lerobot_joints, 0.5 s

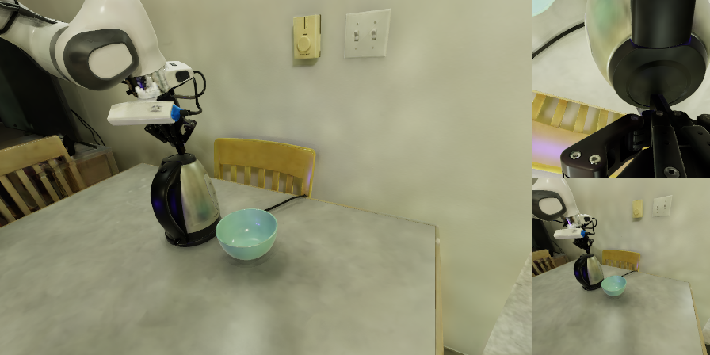R joints 6 24 -4 -104 14 146 -30, 722 45 233, 30 13 -94, -35 94 2, 0. Camera 279 -473 460, 76 46 -45, 48 -87 -8
{"j1.pos": 6.0, "j2.pos": 23.9, "j3.pos": -4.0, "j4.pos": -104.0, "j5.pos": 14.5, "j6.pos": 146.3, "j7.pos": -30.5, "grip.pos": 0}

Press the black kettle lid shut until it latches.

{"j1.pos": 7.2, "j2.pos": 24.4, "j3.pos": -5.1, "j4.pos": -104.2, "j5.pos": 12.8, "j6.pos": 146.2, "j7.pos": -28.1, "grip.pos": 0}
